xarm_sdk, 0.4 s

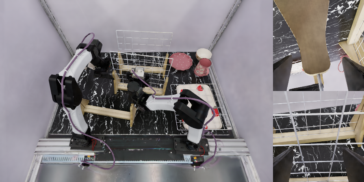R 360 1 197, 99 -16 0, -16 -99 0, 72. L 393 171 165, 16 -29 -94, 96 -16 22, 76. Camera -142 -5 854, 51 3 -86, 4 -100 -1
right.set_servo_cartesian([360.2, 1.3, 197.0, 79.4, -89.9, 91.5])
right.set_gripper_position(698)
left.set_servo_cartesian([392.7, 171.5, 165.0, 167.0, 14.8, 77.4])
left.set_gripper_position(734)

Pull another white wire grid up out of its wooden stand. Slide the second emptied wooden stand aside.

right.set_servo_cartesian([366.5, 2.5, 190.1, 110.8, -88.5, 61.2])
right.set_gripper_position(667)
left.set_servo_cartesian([390.3, 172.2, 168.1, 166.4, 14.5, 78.1])
left.set_gripper_position(627)
